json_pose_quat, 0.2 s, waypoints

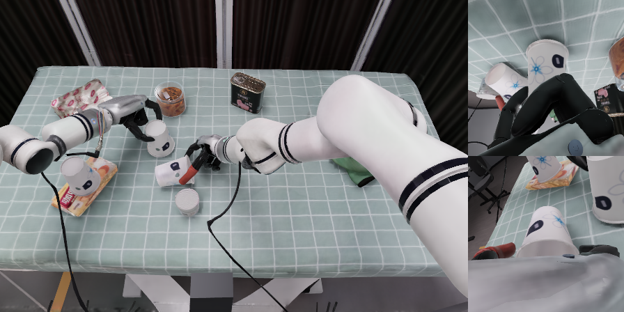R 422 98 36, -36 83 -42, 86 12 -49, 82, tips -18 83 132, -26 151 144, -26 81 86, -46 82 82, -62 81 71. L 514 181 74, -13 -68 -72, 98 -19 0, 47, tips 8 93 123, 24 132 146, 27 81 88, 40 86 67, 56 85 55. Camera 20 -17 707, 56 0 -83, 3 -100 2
{"right": {"position": [0.422, 0.098, 0.036], "rotation": [0.513, -0.644, -0.545, -0.157], "gripper": 0.082, "thumb": [-0.018, 0.083, 0.132], "index": [-0.026, 0.151, 0.144], "middle": [-0.026, 0.081, 0.086], "ring": [-0.046, 0.082, 0.082], "little": [-0.062, 0.081, 0.071]}, "left": {"position": [0.514, 0.181, 0.074], "rotation": [0.236, 0.715, 0.592, -0.286], "gripper": 0.047, "thumb": [0.008, 0.093, 0.123], "index": [0.024, 0.132, 0.146], "middle": [0.027, 0.081, 0.088], "ring": [0.040, 0.086, 0.067], "little": [0.056, 0.085, 0.055]}}

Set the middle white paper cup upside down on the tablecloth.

{"right": {"position": [0.422, 0.100, 0.036], "rotation": [0.513, -0.644, -0.545, -0.158], "gripper": 0.080, "thumb": [-0.018, 0.084, 0.132]}, "left": {"rotation": [0.236, 0.716, 0.592, -0.285], "gripper": 0.045}}
